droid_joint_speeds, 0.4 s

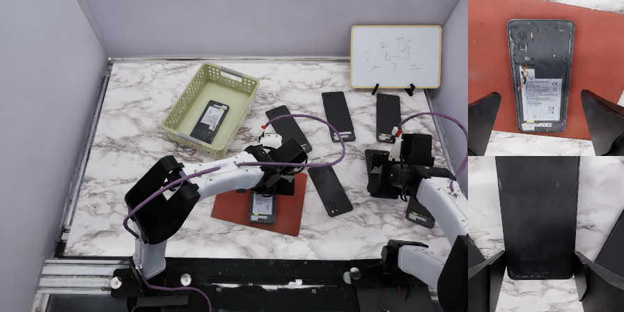R joints -8 63 30 -28 0 0, 224 -334 51, 48 -7 -87, -14 -99 0, 75. L joints -58 107 73 -39 -20 -49, 236 0 52, 44 -5 -90, -9 -100 1, 92. Camera -155 76 940, 49 0 -87, -3 -100 -2

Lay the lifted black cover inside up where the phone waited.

[-0.01, -0.01, -0.06, 0.09, 0.00, 0.00, 0.33, -0.02, 0.02, -0.04, 0.05, 0.00, 0.01, 0.00]
